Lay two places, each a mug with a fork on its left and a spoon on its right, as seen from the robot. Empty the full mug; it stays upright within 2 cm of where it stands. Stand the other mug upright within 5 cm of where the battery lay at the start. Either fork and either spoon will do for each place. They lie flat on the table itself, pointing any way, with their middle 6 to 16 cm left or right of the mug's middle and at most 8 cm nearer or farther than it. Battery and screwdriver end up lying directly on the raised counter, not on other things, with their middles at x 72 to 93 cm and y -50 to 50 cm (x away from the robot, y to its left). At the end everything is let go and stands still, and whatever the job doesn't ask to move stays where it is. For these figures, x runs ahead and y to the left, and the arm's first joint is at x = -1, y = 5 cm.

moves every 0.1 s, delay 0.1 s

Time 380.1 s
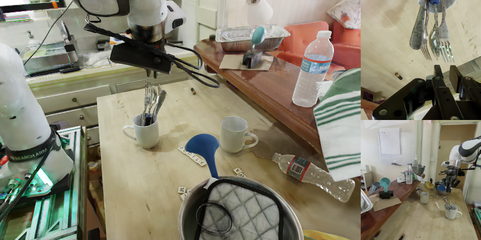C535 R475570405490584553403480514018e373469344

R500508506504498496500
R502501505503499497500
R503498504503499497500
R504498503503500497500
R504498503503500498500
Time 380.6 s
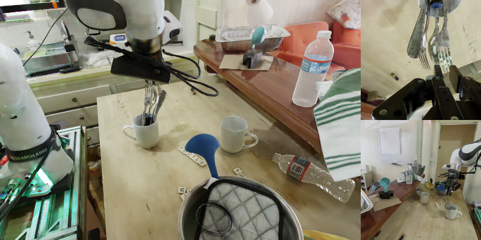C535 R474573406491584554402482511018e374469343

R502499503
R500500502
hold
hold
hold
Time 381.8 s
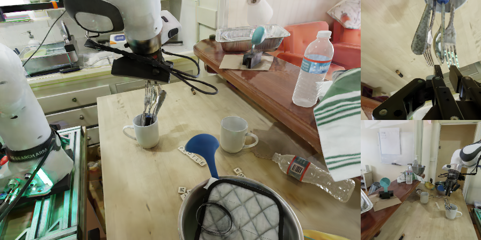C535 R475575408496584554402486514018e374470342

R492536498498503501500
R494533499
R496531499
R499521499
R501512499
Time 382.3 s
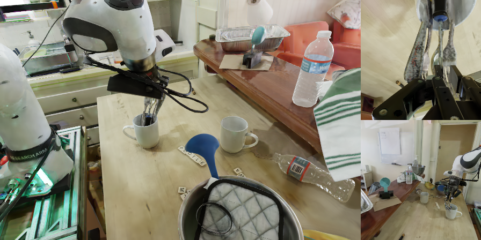C535 R472586407497584554403486517018e376469343

R503506499
R503502499
R503501499
R503501499
R503501499
R503501499
R503500499
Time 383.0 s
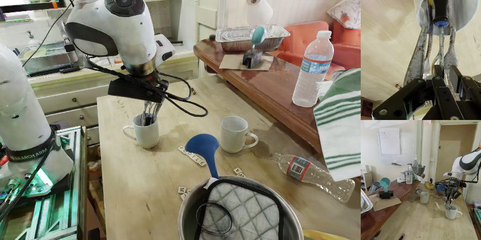C535 R472587407497585553403486517018e378468344

R502500500
hold
hold
hold
hold
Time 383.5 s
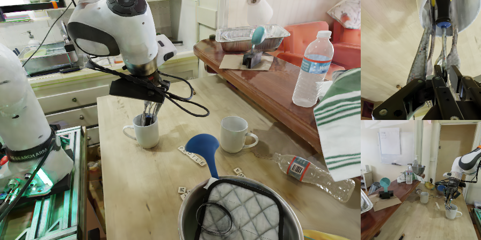C535 R473587407497585553403486517018e379468344

hold
R499499500500500500481
R499499500500500500481
R499499500500500500484
R499499500500500500493
R499499500500500500493
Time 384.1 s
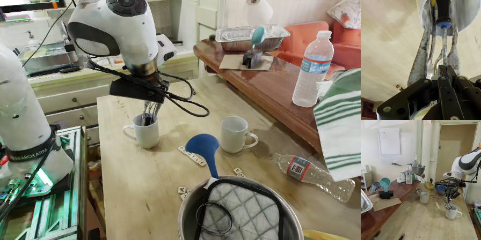C535 R473587407497585553403486517006e379468344

R499499500500500500494
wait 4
R500492502
R501485504
R502473507
R503462508
R503454508
R503450507
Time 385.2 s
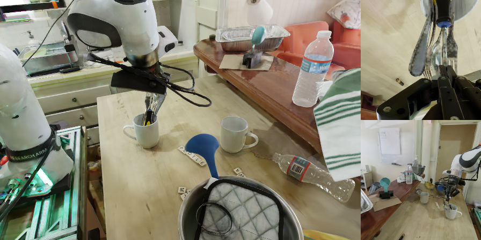C535 R474579411497584554402487516006e376469343

R502449506
R502450505
R502456503498502502494
R502463502497502502494
R500477498497502502494
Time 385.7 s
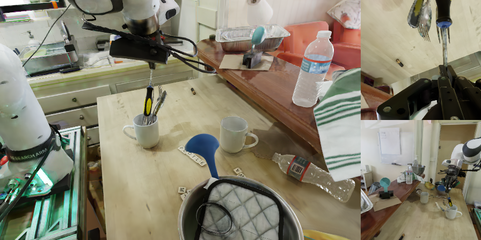C535 R476561416498583555402487516006e370471342

R499489495497502502494
R498497493496502502494
R498501492496501502494
R498501492496501502494
R498501492497501502494
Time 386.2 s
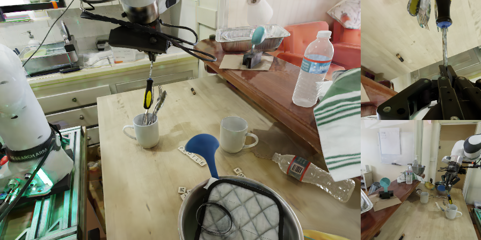C535 R476559416497584555402487516006e369471341

R499500494497502502494
R500499496
hold
hold
hold
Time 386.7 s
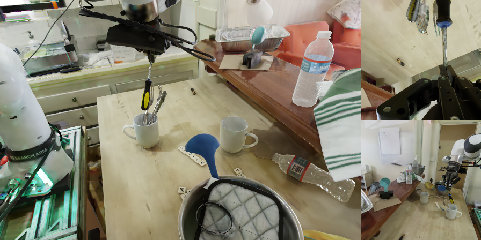C535 R476558414497585552403485518006e368471342

hold
hold
R502484501499497497494
R504467501498495495494
R523459507493488487494
R541459512489482480494
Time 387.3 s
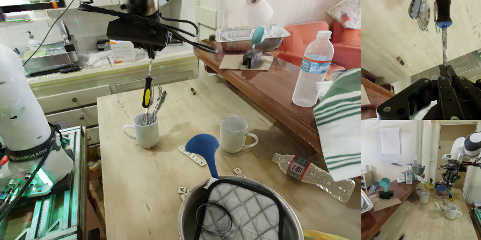C535 R478552414499587550401491514006e369471343

R556465517486477476494
R566473523485474475494
R575481526484472474494
R581486528483472473494
R582493529483471473494
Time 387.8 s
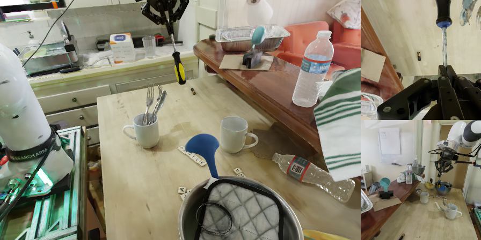C535 R497539418516593534404522485006e377468348

R581497530483471472494
R584507531485473475494
R586515531486476477494
R587528531488479480494
R589539531489481482494
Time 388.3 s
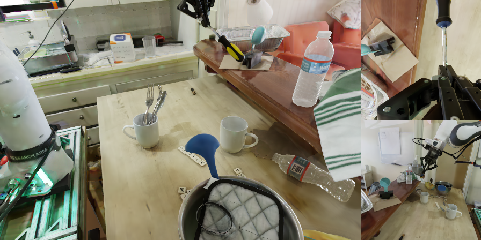C535 R524539426535590524422543453006e394465361

R588549530490483484494
R586555530490484485494
R585557531491484485494
R584558531492485485494
R571562527492485484493
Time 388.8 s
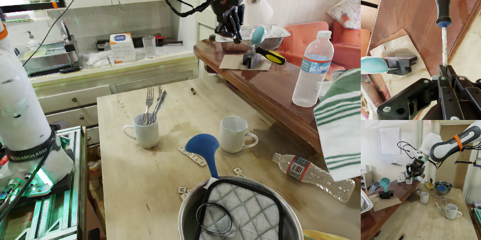C535 R551557434546586520440547435006e416469378

R559566521492486484493
R539559514494488487493
R525549509495491490493
R515534506498493492493
R510522504499495494493
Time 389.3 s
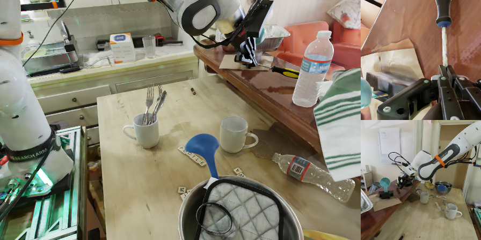C535 R564579438554582519454548425006e432478390

R507512504500497495493
R505506503500498496493
R505503503500498496493
R504502503500498497493
R504502503500498497523
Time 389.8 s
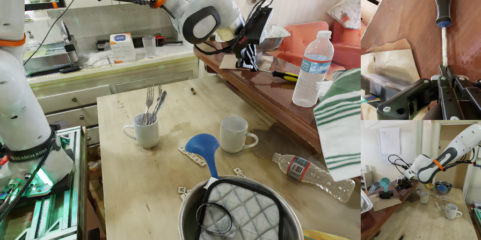C535 R565581438555581520455548425006e434480391

R504503503500498497523
R503504503500498497523
R502505503500498498513
R500505502
R500503500
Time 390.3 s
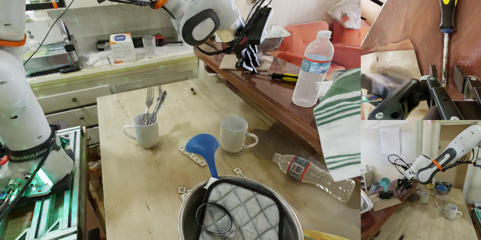C535 R566581440556580521458550424030e435481391

hold
R500498498
R500498499
R499498500
R499498501
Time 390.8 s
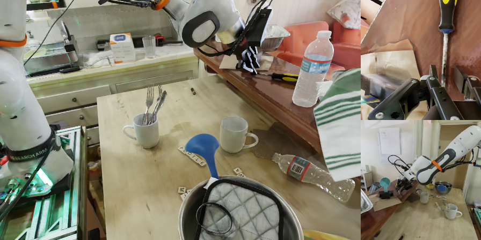C535 R566582439557580521459550424030e435481391

R498499501
R498499500
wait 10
R498501499
R498501499
R494484498500502501500
R491467496501504502500
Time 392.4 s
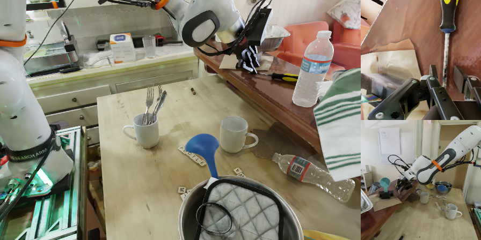C535 R566581439557579522459550424030e433480391

R481448498503509503500
R472436502504513504500
R465451508507522506537
R463473513511529508537
R463498519512534510535
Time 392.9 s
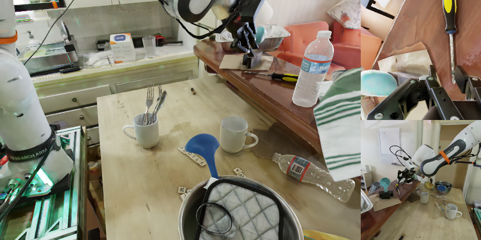C535 R559562441557581517444553437043e424474389

R465513523513537510525
R468519526512538509515
R471518527512539508505
R474516527512539507500
R476515527511539507500
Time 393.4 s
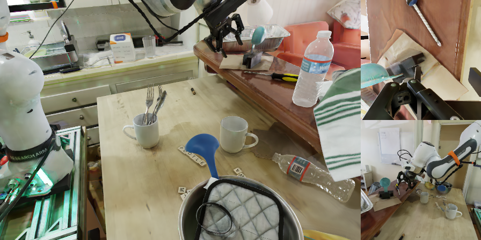C535 R544568450549587507416550480068e417472391

R478515527510539506500
R481514528510539506500
R482512530510540505500
R483512531510540505500
R482513533510540506500
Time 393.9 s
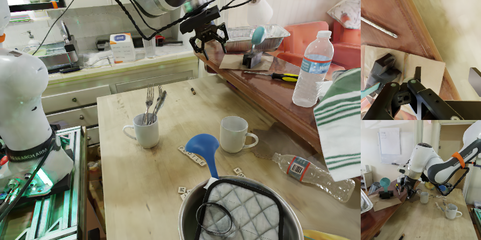C535 R531575459539592500412537529068e415473397

R482513534511540506500
R482513534511539506500
R482513535510539506500
R481514535510539506500
R480514536510540506500
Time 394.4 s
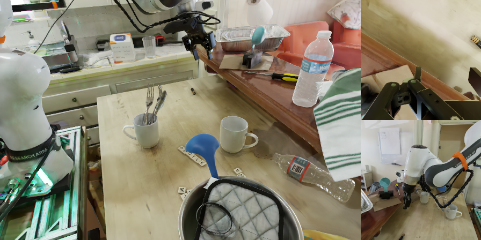C535 R519581470526596499433519572068e413476403

R481517535511540506500
R482519533511539506500
R485530530509534505500
R487539528507529505500
R495556523503520502500
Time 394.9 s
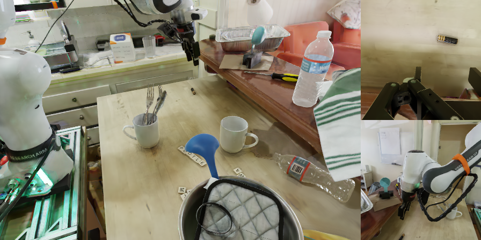C535 R509590479515599504471501596068e413479409

R503569518501512499500
R511566514500506497500
R515558509500504496500
R516536508500503496500
R515517509501502496500
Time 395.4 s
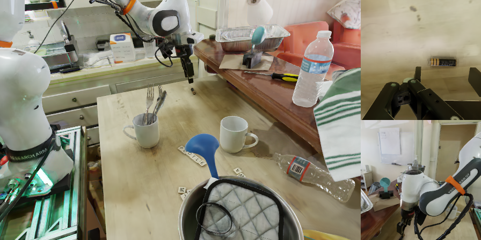C535 R507612481513599502480501598068e415486418

R513503511501501496500
R512498512502501497500
R511498511502501497500
R510499510501501497500
R509501508
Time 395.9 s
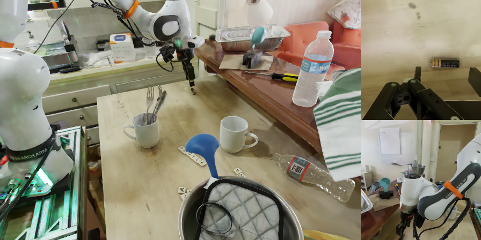C535 R508612482515599503480500598068e416488420

R507503506
R505504503
R503503501
hold
hold
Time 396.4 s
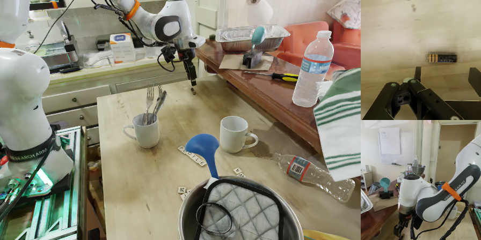C535 R510613484517599503481500598068e417490421

R499498499
R499498499
R499498499
R499498499
R499498499
R499498499
R499498499
R499498499
R497499500
R496499502500501500500
R498510502
R500521502
R502527502
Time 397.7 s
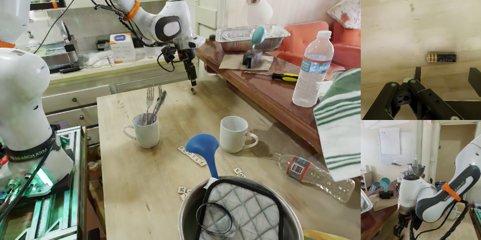C535 R510614484516599503482500598068e417491421

R504531501
R506528502
R506523504
R505519505
R505517506
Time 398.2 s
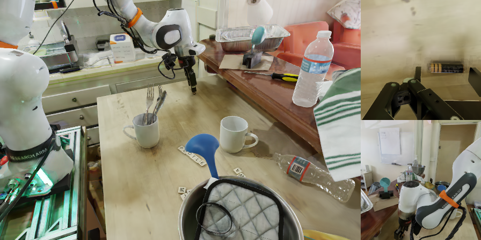C535 R510622483517599502482501598068e419494424

R504513505
R504510505
R503508504
R503506504
R502506504
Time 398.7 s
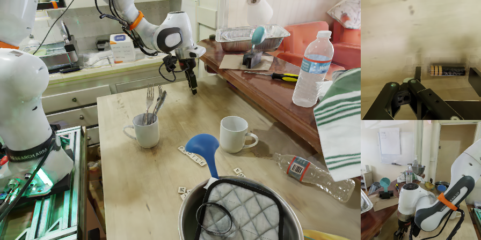C535 R511623484517599502482501598068e420495425

R502506504
R502506503
R502505502
R502503501
hold
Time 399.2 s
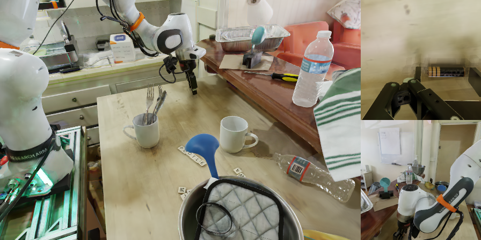C535 R511625485517599503483500599068e420497425

hold
R499498500
R499498500
R498498499
R498499499
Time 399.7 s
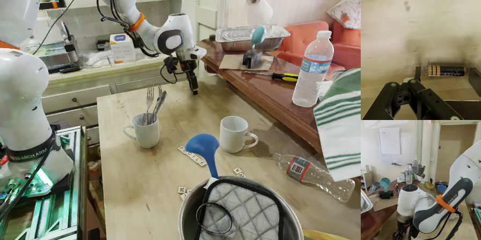C535 R512625485517599503482500598068e421497426

R498499499
R498499499
R498499499
R498499499500501501460
R498499499500501501460
R498499499500501501460
R498499499500500500460
R498499499500500500460
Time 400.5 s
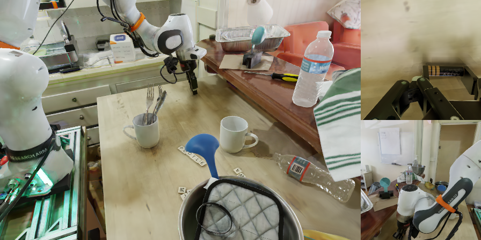C535 R512625485517599503482500598050e420497426

R498499499500500500460
R498499499500500500460
R498499499
R498499499
R498499499
R499499499
R496482498
R493466497
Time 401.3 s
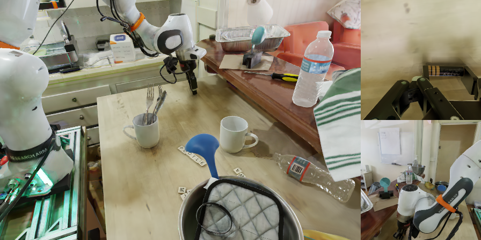C535 R511625485517599503482500598050e419495424

R489445496
R485430493
R484434491
R484444490498502501490
R489467489497502501490
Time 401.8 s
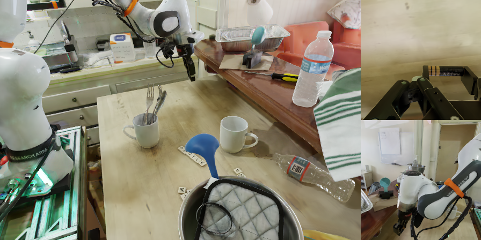C535 R508604486517598506480497598050e415486418

R494486489497502500490
R498498491496502500490
R501502493496503499490
R502502495496502499490
R503500496496502499490
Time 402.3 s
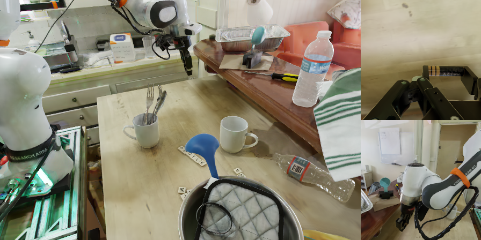C535 R506600484515599506481497598050e413482413

R503500498497502499490
R504500499
R504500501
R504500502
R504501502
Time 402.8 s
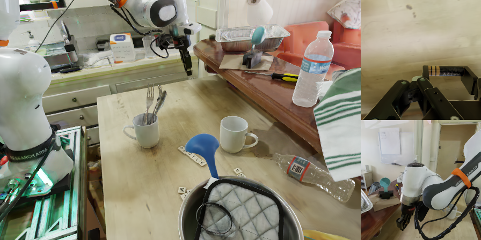C535 R506600483516599503483500598050e413482414

R503501502
R502501502
R501501501
hold
hold
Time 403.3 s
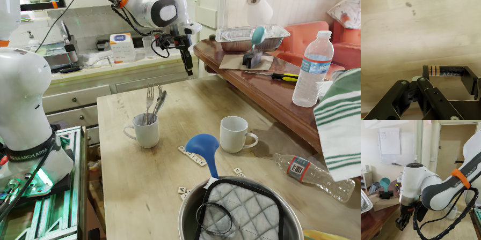C535 R506600483517599503482500598050e413483414

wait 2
R500483500500499500490
R500466499500498500490
R513452486501496500490
R524444473501494501490
R537448457502492501490
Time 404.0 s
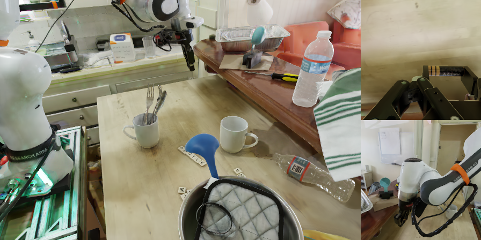C535 R511591481518598502481502598050e414481411

R547455447502490502490
R552463442501489502490
R554469443501489502490
R554474446501489501490
R553479450502488501490
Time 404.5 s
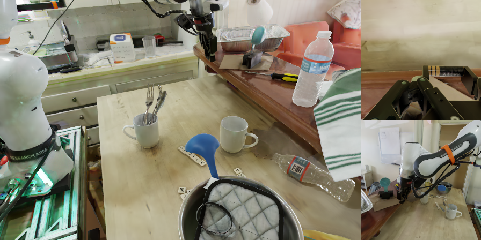C535 R532576459518598502473503596050e420478403

R554485452503484502490
R557491454503480502490
R561499454503477502490
R564506454502475501490
R566511455502474501490
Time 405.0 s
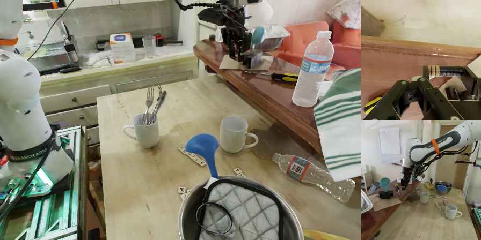C535 R553571436515599506454502589050e431481398

R567513456502474501490
R563519461503476500490
R559523466503478500490
R541528483503484500490
R526530498503490499490
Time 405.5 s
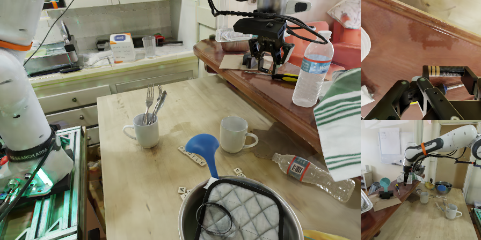C535 R573577416511599508434501575050e445491395

R514527509503493499490
R508523514504495499490
R508513512504496498490
R509506508504497497490
R510501505504497496490
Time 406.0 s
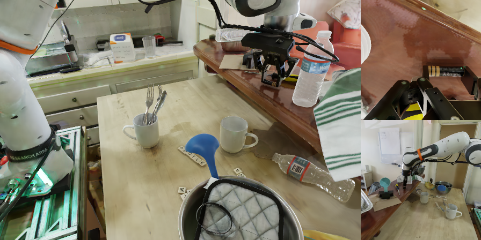C535 R574586417509599508431500573050e451497395

R510499505505497496490
R510500505505497496514
R509500504505497496514
R507501503504498497514
R504502501502499499508
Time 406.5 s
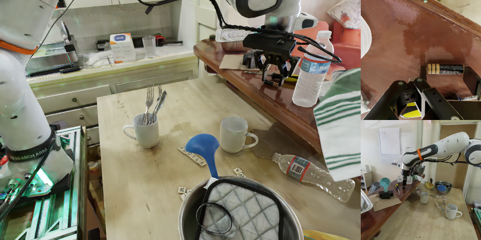C535 R576585418511599511430500571064e451497395

R501502501
R500502501
hold
hold
hold
